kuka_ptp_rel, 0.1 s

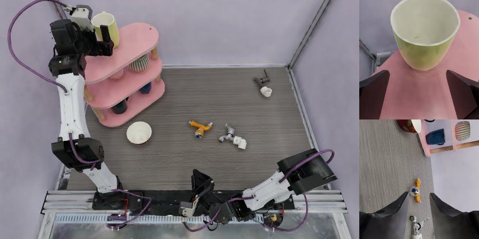R joints 109 83 20 42 63 -53, 65 -4 133, 69 70 -17, 34 -11 94, 32. L joints 11 96 116 -36 19 5, 478 340 430, 95 -15 -27, -16 -99 0, 86. Camera -198 32 991, 52 2 -86, 0 -100 -2

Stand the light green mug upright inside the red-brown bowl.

R: GRIP(32.0)
L: PTP_REL {A1 0.05, A2 -0.14, A3 -0.31, A4 0.12, A5 -0.04, A6 -0.04}
L: GRIP(86.8)
